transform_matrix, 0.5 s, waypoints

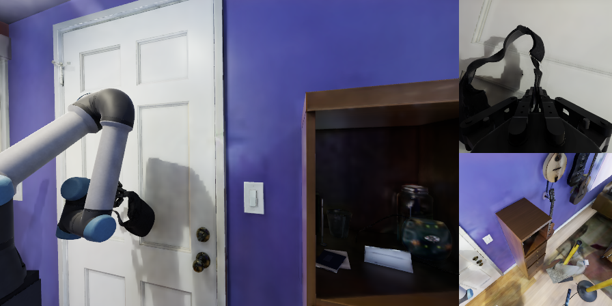R 23 531 100, 5 96 -27, -21 27 94, 8. Camera 521 -403 293, -1 100 -1, 100 1 -1
matrix: -0.977 -0.210 0.046 0.023 -0.013 0.269 0.963 0.531 -0.215 0.940 -0.265 0.100; gripper: 0.008

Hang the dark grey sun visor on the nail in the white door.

matrix: -0.978 -0.208 0.031 0.022 -0.025 0.263 0.964 0.532 -0.209 0.942 -0.262 0.087; gripper: 0.000
